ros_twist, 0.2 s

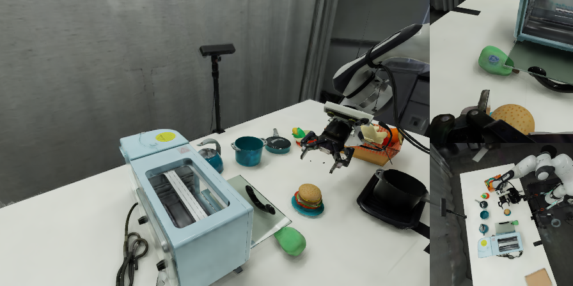R 579 -24 141, -16 91 -37, 97 22 11, 89. Camera 287 555 571, 70 -50 -51, -59 -81 -2

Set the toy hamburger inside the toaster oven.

twist: {linear: {x: -0.015, y: -0.023, z: -0.004}, angular: {x: 0.00, y: 0.15, z: -0.04}}
gripper: {position: 0.089}
